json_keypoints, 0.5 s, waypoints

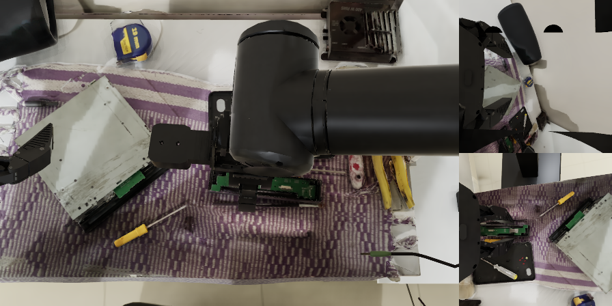R 353 18 23, 1 0 -100, 100 7 1, 46. L 375 334 151, 78 -23 -58, -27 -96 2, 108. Camera 157 18 797, 29 4 -95, 15 -99 0
{"right": {"points": [352.1, 18.2, 142.6, 320.5, 15.8, 22.2, 386.2, 20.4, 22.9]}, "left": {"points": [281.2, 362.0, 220.7, 357.9, 272.8, 152.6, 392.4, 395.9, 150.2]}}

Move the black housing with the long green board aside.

{"right": {"points": [352.1, 17.8, 142.1, 328.9, 15.8, 22.0, 375.7, 19.1, 22.1]}}
